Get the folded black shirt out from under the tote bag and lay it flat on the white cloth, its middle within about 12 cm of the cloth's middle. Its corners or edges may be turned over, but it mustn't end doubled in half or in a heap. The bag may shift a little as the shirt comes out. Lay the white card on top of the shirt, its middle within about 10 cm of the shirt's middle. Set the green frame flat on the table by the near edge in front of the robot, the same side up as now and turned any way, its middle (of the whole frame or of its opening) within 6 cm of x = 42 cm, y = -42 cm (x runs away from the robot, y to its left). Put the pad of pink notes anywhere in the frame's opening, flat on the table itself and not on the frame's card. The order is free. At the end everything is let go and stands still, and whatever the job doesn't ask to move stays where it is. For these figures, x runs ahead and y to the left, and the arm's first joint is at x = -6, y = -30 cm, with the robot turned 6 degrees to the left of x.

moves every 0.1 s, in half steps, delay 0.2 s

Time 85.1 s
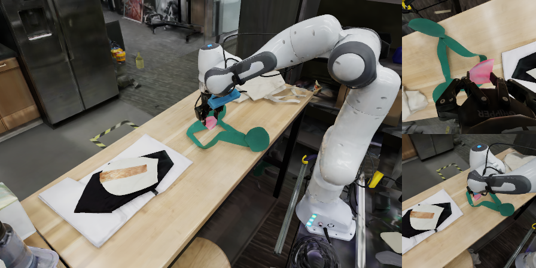C539 R514676486504600502418504443059e606570421

R505504575493496507490
R498528570493496507490
R492542561495496507490
R482560544495498507490
R475572527495498507490
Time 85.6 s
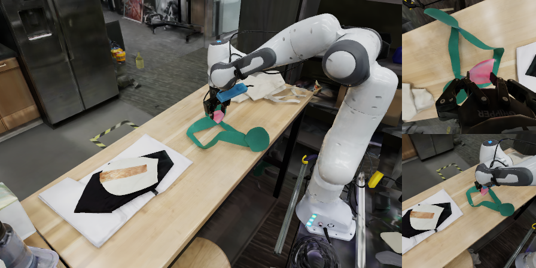C539 R522679499504600502418504442059e605571424

R473576516493496507490
R475582507493496507490
R476578505496496509490
R478568504496498509490
R478552502496498509490
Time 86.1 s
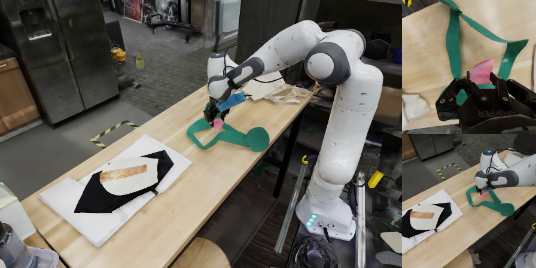C539 R522694504504600501419504442059e596574429

R478538502496498509490
R478526502496498509490
R478520502496498509490
R478514502496498509490
R478510502496498509490
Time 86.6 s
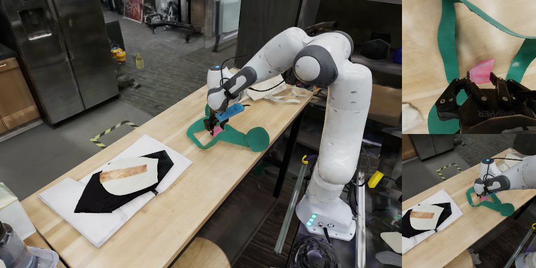C539 R523706504504600501419504442059e591577432

R478510502496498509490
R476508503496498509490
R476510503496498509490
R476508501496498509490
R476502501496498509490
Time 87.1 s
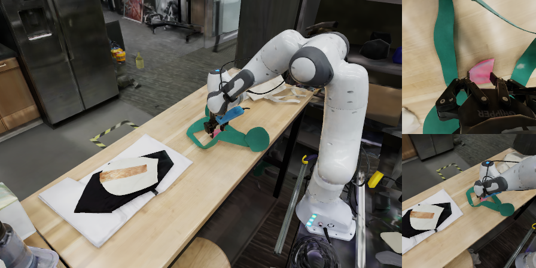C539 R523710504504600501419504442059e589578434

R476496501496498509490
R476494501496498509490
R478494500496498509490
R478494500496498509490
R480494502497500507490
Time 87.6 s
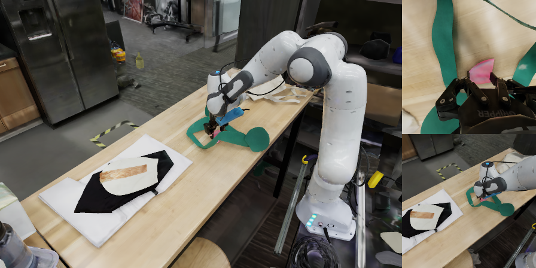C539 R522712504504600501419504442059e588578434

R484494503
R489494504
R491496504
R495496503
hold
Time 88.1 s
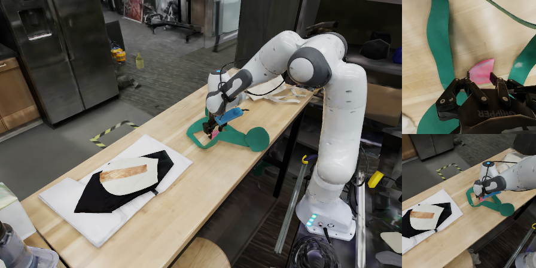C539 R520711504500600499419500441059e588578434

hold
hold
R502502500500500498524
R502500500500500498524
R502500498500500500524
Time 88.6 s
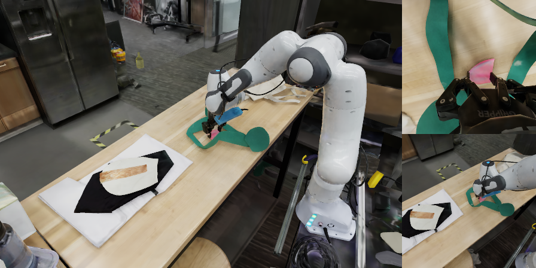C539 R520711504500600500419500441059e587578434

R502498500500500500519
R502498498500500500506
R502498498
R502498500
R502498500
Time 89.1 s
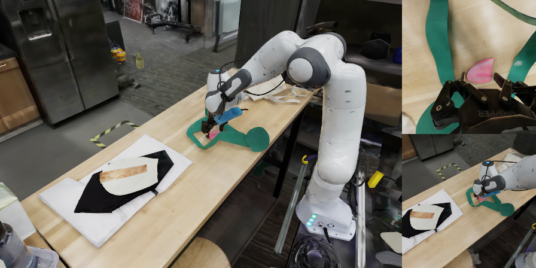C539 R520711504500600499419500441083e588578434

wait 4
R502456500
R502416500
R502376500
R504350501
R511344502
R515348503
R515354503505502495500
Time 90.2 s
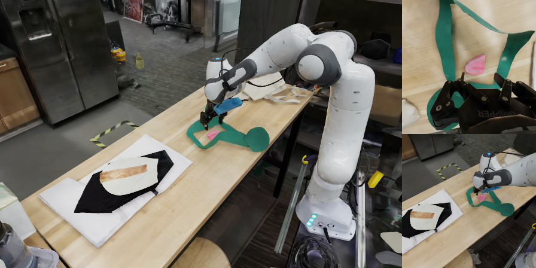C539 R518695504499600497419497441084e594575431

R513360505507502495500
R512406508507502495500
R508448511507502495500
R508486509507502495500
R508506511507502493500
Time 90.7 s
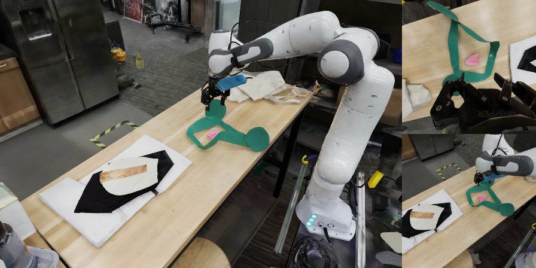C539 R519669503498600496420496440084e604571425

R508508511507504493500
R508508511507504493500
R504508507505502495500
R501506504
R498504500
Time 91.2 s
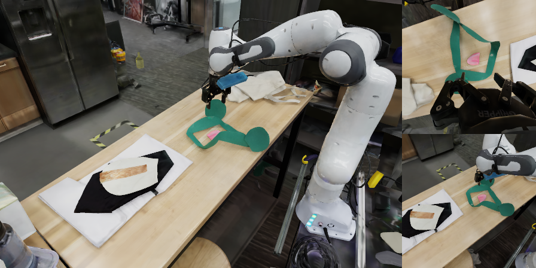C539 R520668504499600498419498441084e605571425

hold
hold
hold
hold
hold
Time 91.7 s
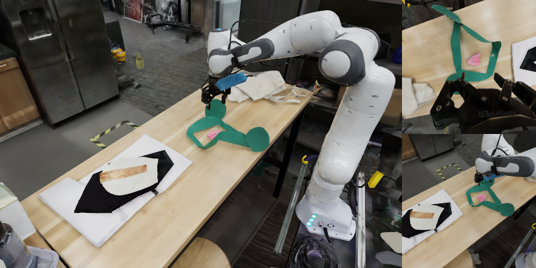C539 R520669504501600499419500441084e604571425

hold
hold
hold
hold
hold
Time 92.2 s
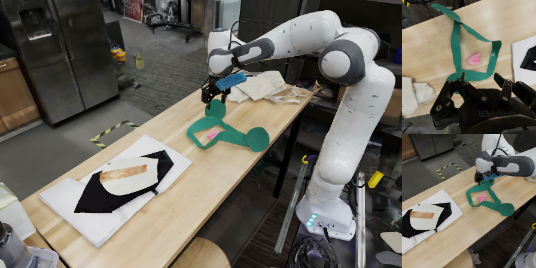C539 R520669504500600499419500441084e604571425

hold
hold
hold
hold
hold
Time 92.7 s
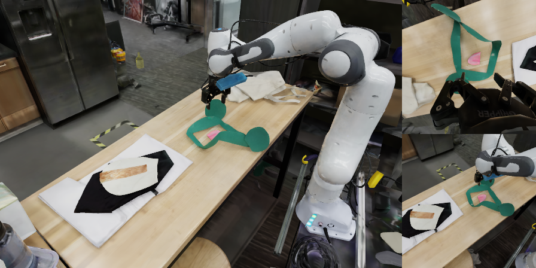C539 R520669504500600499419500441084e604571425

hold
hold
hold
hold
hold
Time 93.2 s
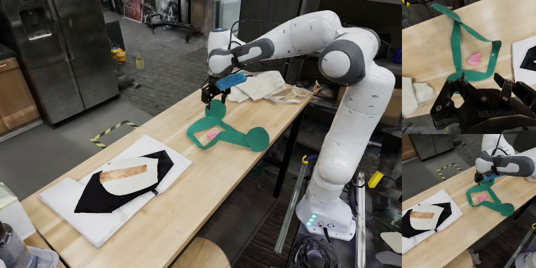C539 R520669504500600499419500441084e604571425

done
